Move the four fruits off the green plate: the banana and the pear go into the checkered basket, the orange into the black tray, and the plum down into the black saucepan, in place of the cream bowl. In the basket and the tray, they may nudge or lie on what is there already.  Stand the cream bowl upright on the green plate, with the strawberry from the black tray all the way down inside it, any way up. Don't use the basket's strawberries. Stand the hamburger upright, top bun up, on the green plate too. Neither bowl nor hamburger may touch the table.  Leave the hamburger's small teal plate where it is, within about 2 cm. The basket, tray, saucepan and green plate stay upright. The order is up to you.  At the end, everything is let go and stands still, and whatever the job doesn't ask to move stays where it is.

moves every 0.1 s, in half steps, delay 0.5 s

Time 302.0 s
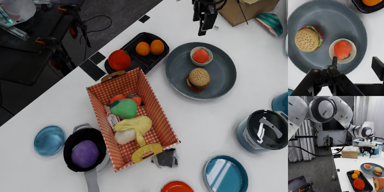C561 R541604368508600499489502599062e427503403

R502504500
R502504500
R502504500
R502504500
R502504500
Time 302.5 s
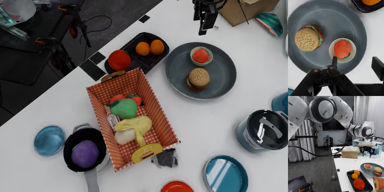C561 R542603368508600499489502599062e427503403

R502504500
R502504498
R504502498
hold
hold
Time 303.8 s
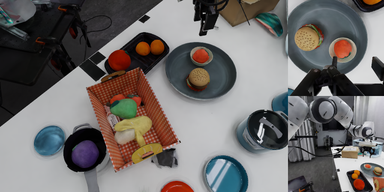C561 R542604368508600499488502599062e428503403

hold
hold
hold
hold
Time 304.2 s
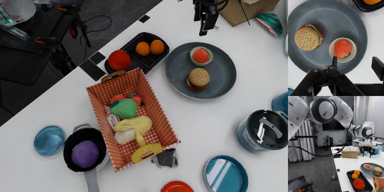C561 R542604368508600499488502599062e428503403

hold
hold
hold
hold
hold
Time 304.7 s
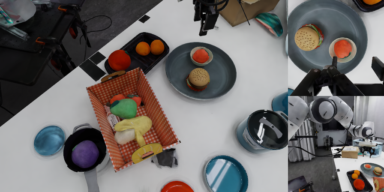C561 R542604368508600499488502599062e428503403

done
